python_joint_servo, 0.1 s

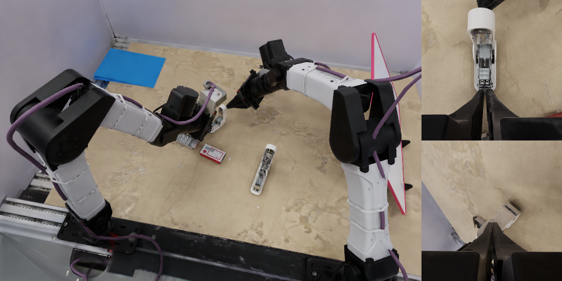R joints 28 132 105 -29 -26 56, 433 40 67, 22 62 -76, -27 -71 -65, 0. L joints -29 99 39 24 4 4, 358 96 29, 67 -45 -59, -57 -82 -1, 4. Camera -123 1 711, 54 10 -84, 18 -98 0
right.servo_j([0.494, 2.306, 1.827, -0.508, -0.446, 0.978])
right.gripper.move(0.000)
left.servo_j([-0.503, 1.733, 0.685, 0.422, 0.070, 0.071])
left.gripper.move(0.004)

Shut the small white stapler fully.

right.servo_j([0.499, 2.307, 1.830, -0.510, -0.447, 0.976])
left.gripper.move(0.003)
